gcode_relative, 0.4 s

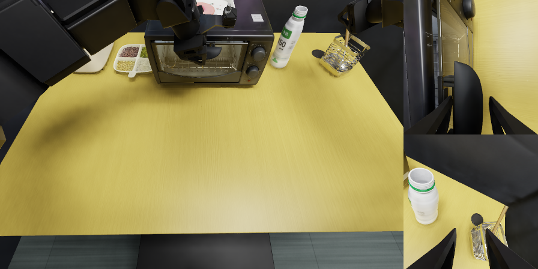R 744 -377 217, 85 2 -53, 25 -89 38, 37. L 637 23 169, 29 -34 -89, -95 1 -31, 47. Base. Camera 217 25 470, 50 -1 -87, 0 -100 1

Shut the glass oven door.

T1 G91 G1 X14.1 Y-47.9 Z-10.9 A4.8 B-2.9 C-6.2 S43.5
T2 G91 G1 X6.8 Y0.5 Z1.6 A-0.2 B0.2 C0.1 S48.9
